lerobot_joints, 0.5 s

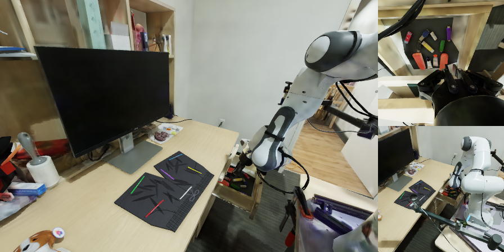R joints -58 56 10 -129 -25 198 -31, 404 -300 -83, 32 1 -95, -5 100 0, 20. Camera 277 390 526, 49 -75 -45, -82 -57 6
{"j1.pos": -58.3, "j2.pos": 56.3, "j3.pos": 10.1, "j4.pos": -129.3, "j5.pos": -24.7, "j6.pos": 197.8, "j7.pos": -30.6, "grip.pos": 23}

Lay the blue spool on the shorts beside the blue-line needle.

{"j1.pos": -28.1, "j2.pos": 60.0, "j3.pos": -10.0, "j4.pos": -119.7, "j5.pos": 10.4, "j6.pos": 182.8, "j7.pos": -7.5, "grip.pos": 35}
